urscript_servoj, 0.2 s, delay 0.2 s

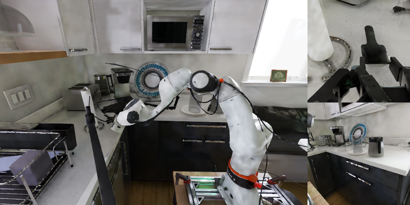R joints 39 40 34 -95 -122 142 -63, 365 749 57, 69 59 -43, 65 -76 -1, 45. Camera -516 425 559, 92 2 -38, 3 -100 0
servoj([0.6827, 0.6981, 0.5991, -1.6591, -2.1238, 2.4708, -1.1000])
rq_move(126)

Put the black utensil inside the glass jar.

servoj([0.6676, 0.6281, 0.6023, -1.6900, -2.0926, 2.4771, -1.1161])
rq_move(242)
